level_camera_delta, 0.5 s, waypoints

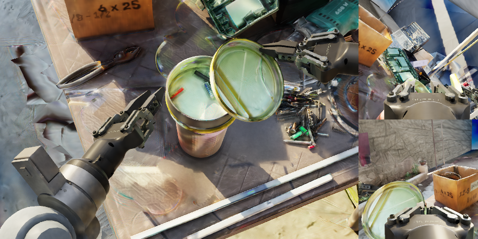R 139 697 513, -90 27 34, 39 15 91, 4. L -41 713 438, 47 19 86, 70 -68 -23, 32. Camera 966, 0 88 48, 100 0 0

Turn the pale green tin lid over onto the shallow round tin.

R447491527500500501496 L503487477502496473499
